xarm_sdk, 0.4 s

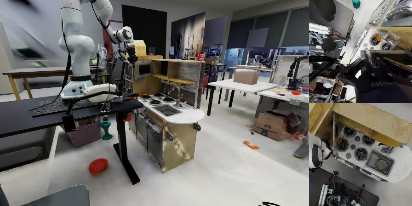R 473 205 363, 10 -14 -98, 86 51 2, 18. Camera -20 -1099 480, 45 82 -34, 88 -48 0
arm.set_servo_cartesian([473.1, 204.5, 362.6, 179.1, 10.1, 120.5])
arm.set_gripper_position(182)

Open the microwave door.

arm.set_servo_cartesian([456.6, 265.5, 357.8, 180.1, 5.0, 109.8])
arm.set_gripper_position(2)
